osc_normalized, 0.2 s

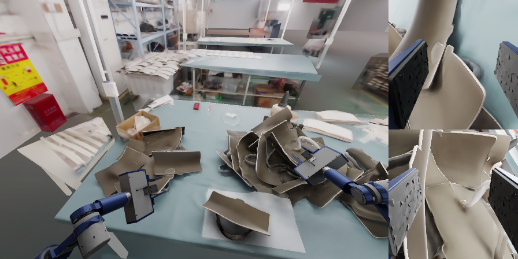R 635 -495 220, 92 -7 -38, 24 -68 69, 49. L 491 143 168, 66 -41 -63, -75 -28 -60, 49. Base. Camera 114 2 753, 79 0 -61, 0 -100 1

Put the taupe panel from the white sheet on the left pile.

[0.000, 0.000, 0.000, 0.000, 0.000, 0.000, -0.13, -0.079, -0.267, -0.136, 0.058, -0.028, -0.314, -0.10, 0.000, 0.000, 0.000]
